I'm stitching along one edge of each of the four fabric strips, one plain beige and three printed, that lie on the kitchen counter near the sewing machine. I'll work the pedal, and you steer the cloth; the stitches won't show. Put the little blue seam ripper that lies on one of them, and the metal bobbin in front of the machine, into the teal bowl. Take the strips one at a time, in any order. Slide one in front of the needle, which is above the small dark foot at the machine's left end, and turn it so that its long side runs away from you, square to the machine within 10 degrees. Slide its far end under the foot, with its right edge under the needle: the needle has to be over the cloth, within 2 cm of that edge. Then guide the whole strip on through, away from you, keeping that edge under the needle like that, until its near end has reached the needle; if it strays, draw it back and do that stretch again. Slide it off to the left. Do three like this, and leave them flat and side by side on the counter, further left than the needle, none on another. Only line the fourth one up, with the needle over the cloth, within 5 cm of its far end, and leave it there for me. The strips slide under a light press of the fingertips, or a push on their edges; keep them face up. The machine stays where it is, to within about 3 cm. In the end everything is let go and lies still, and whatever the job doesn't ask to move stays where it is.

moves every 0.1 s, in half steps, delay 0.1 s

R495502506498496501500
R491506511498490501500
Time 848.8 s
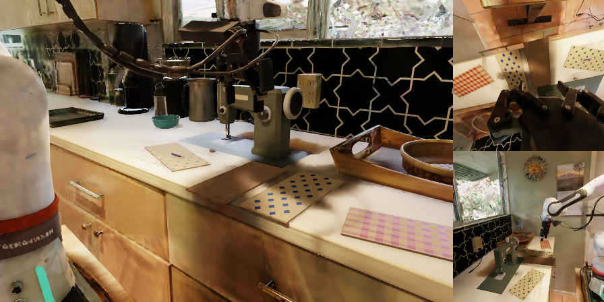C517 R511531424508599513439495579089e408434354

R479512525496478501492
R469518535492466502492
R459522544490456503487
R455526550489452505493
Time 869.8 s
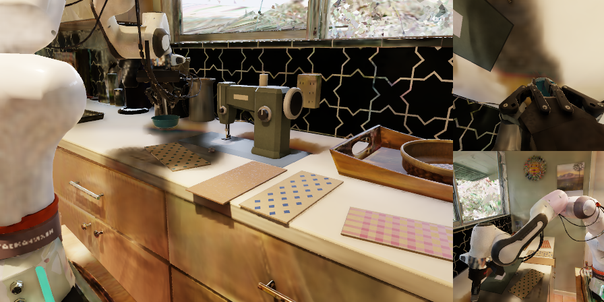C517 R443556556503597522400502507031e429457428

R513492393491502505500
R514490389491502505505
R515490385491502505505
R518492375491504505500
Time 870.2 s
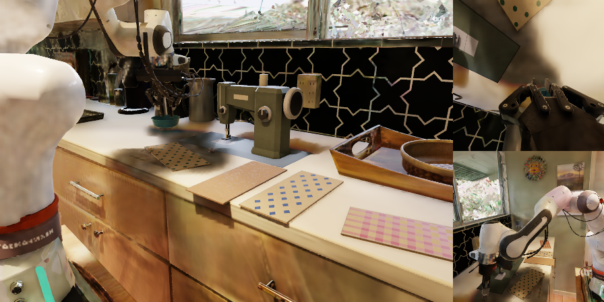C517 R446556545502598518400501508034e430451422

R514492395493502504500
R515490391493502504500
R515490386493502504500
R518492375493504504500
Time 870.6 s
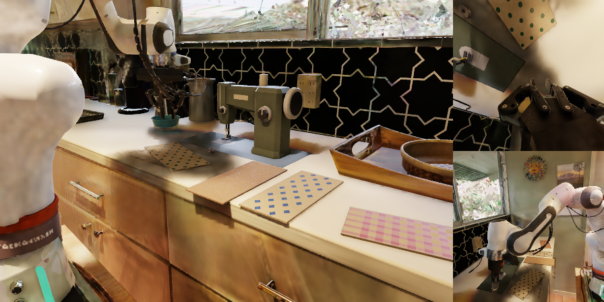C517 R449556534502599514400500510036e430446415

R512492396495504504500
R513490393495504504500
R514490389495502504500
R517492380495502504500
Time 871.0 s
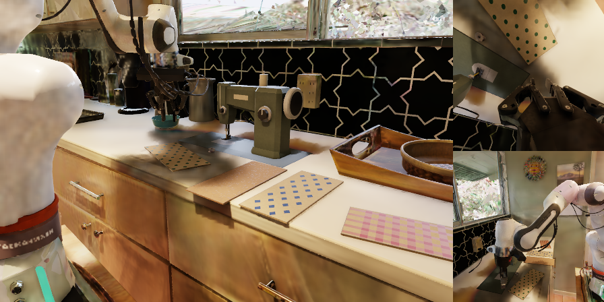C517 R452556522501599511401500512036e430442408

R513492398495502504500
R524492401497504503505
R535492403499504504505
R549494399499504504500
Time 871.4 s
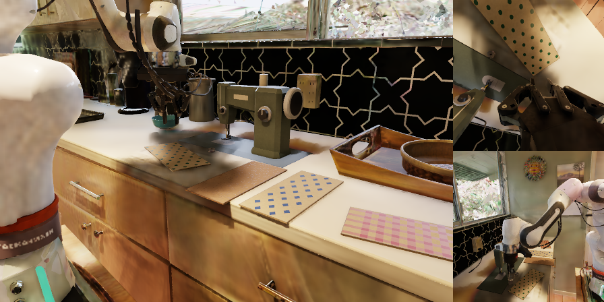C517 R456556511501600508401500513039e430439402

R567496410501504504500
R577496424504506501500
R582498439506506500500
R553498454506504500500
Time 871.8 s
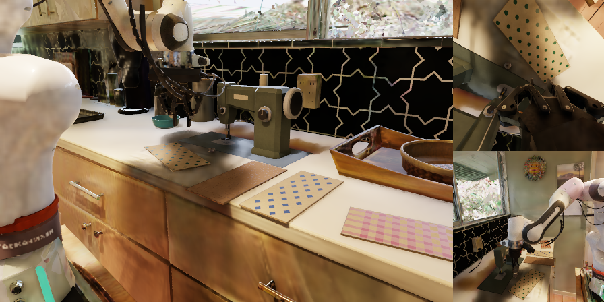C517 R468556502501600508401500516041e431437397

R554498458506502500500
R557498461507502502500
R565498461507502502500
R554500465504502501500
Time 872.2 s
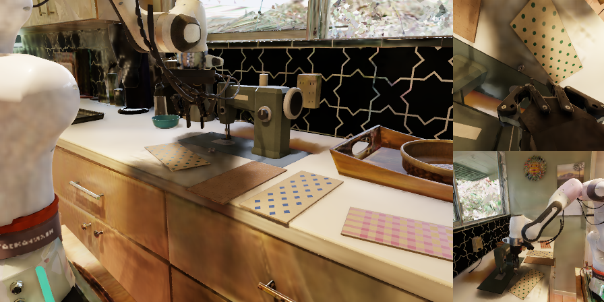C517 R478556499502599510402501518041e433437396

R544510468504502501500
R532518475
R525526480504502501500
R523528480
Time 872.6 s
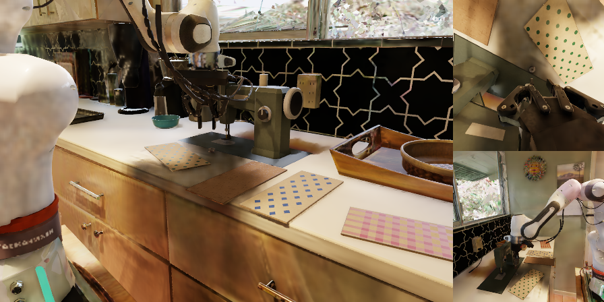C517 R486556496503599512402501519041e434437395

R517526480
R509524483
R504522484
R500524485
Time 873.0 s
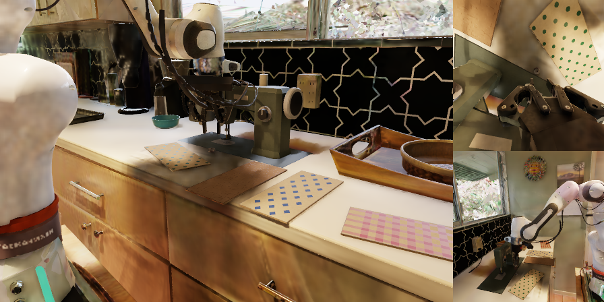C517 R490559495504599512402501519041e435438397

R497524484
R497524484
R497518484
R497512484
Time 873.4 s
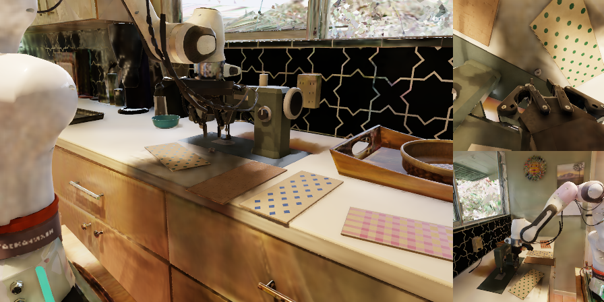C517 R490562495504599512402501519041e436439399

R497508484
R497506484
R498504486
R496500489
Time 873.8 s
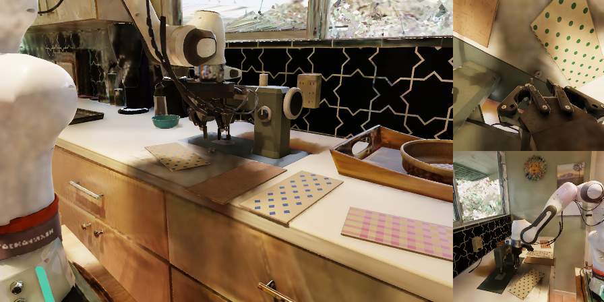C517 R490564494503599512402501519041e436439399

R496496493
R494492495
R495492497
R498492499
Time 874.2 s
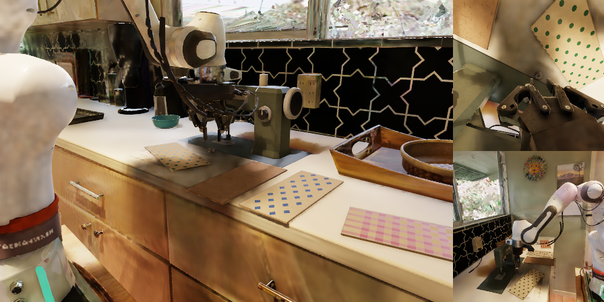C517 R490564493503599513402500519041e436439399

R498496499
hold
hold
hold
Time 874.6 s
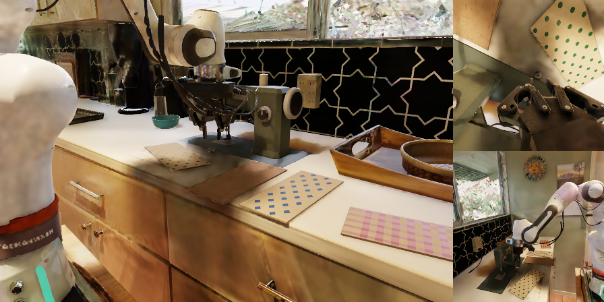C517 R490563493503599513402500519041e436438398

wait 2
R498512501
R498524501
R499532502
R501536504
R504538507
R505534509
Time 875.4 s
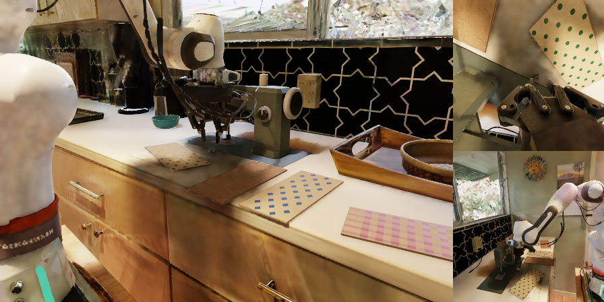C517 R489566492502599513402500519041e436438398

R505530509
R505528511
R505528509
R507528508
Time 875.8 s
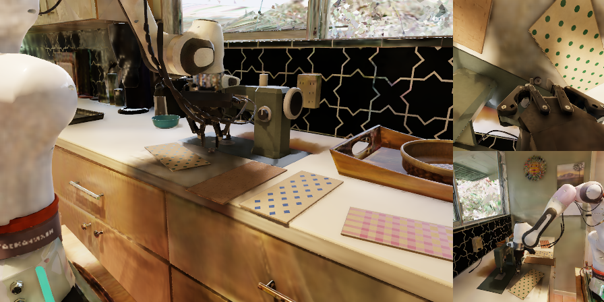C517 R488569492502599512402500519041e437439400

R507522508
R507518508
R507512508502500499460
R507510508502500499460
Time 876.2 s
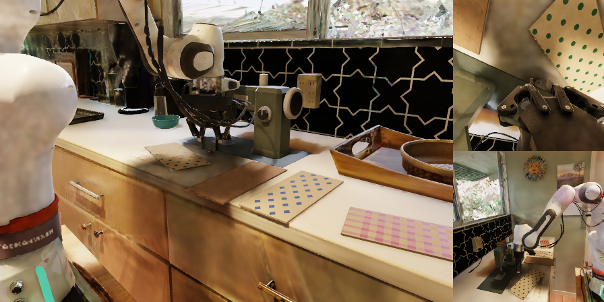C517 R488571492502599512402500519039e437440401

R507510508502500499463
R507510508502500499472
R506510506500500500481
R506510505500500500481
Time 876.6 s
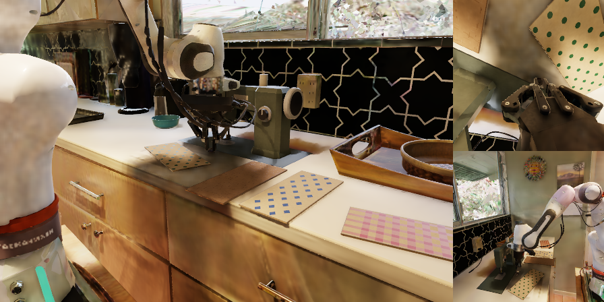C517 R489571493502599514402500519020e437440401

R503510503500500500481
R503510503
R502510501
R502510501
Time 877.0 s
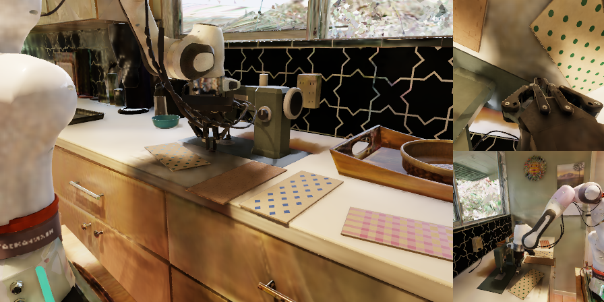C517 R489571493503599514402500519020e437440401

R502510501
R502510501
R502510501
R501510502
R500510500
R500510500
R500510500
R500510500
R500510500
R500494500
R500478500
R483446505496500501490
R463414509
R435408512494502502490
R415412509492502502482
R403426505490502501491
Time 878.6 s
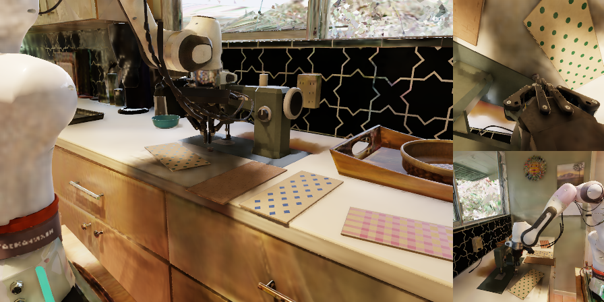C517 R485565497501599514402498518006e436439400

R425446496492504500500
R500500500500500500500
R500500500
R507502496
